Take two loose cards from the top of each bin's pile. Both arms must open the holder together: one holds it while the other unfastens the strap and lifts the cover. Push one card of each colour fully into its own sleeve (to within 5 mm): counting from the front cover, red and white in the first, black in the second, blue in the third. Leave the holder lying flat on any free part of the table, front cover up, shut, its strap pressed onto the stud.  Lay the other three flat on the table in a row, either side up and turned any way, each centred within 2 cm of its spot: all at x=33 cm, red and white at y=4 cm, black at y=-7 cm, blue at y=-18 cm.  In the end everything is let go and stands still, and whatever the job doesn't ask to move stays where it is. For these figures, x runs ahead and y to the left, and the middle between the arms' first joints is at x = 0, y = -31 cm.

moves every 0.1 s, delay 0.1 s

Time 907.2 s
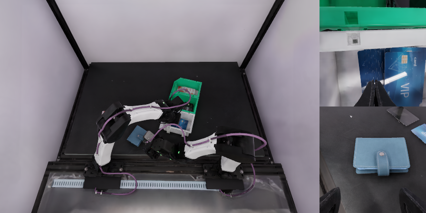C559 R479722331432559542553501585060 L516728366526593525592483466000

L505515502
L504516502
L503515502
L503518501
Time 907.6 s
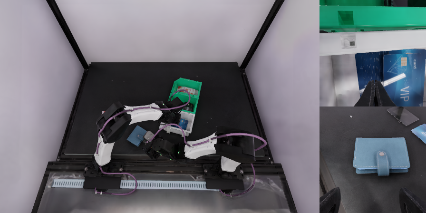C559 R479722331432559542553501585060 L517729367528593526592482465000

L502519501
L502518501
L501516500
L501513501
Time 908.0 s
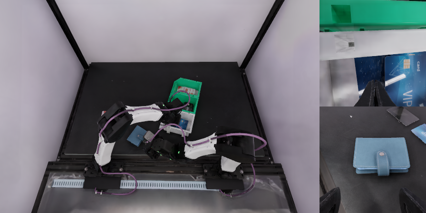C559 R479722331432559542553501585060 L517731367528593526592482465000

L501511501
L501511500
L501511500
L500510500
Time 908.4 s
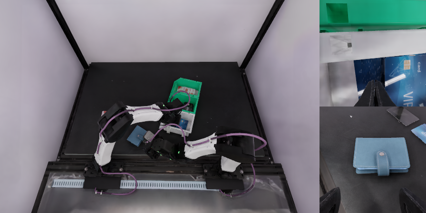C559 R479722331432559542553501585060 L518732367528593525592482465000

L500507500
L500502501
L500499502
L499499502
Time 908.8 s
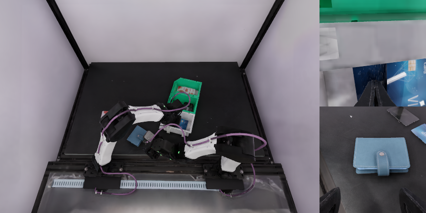C559 R479722331432559542553501585060 L518734366528593524591482464000

L499499502
hold
hold
hold
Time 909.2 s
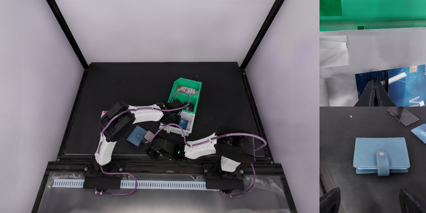C559 R479722331432560542553501585060 L518734367528593524592482464000

hold
L503499499
L505499498
L507499498
L509499497
L512498497
L514496497
L515495497
L515496494
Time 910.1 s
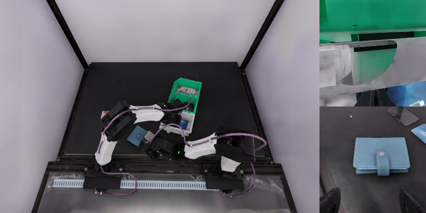C559 R479722331432560542553501585060 L519735367528593524591482464000

L512497494
L509497495
L507497496
L506497496
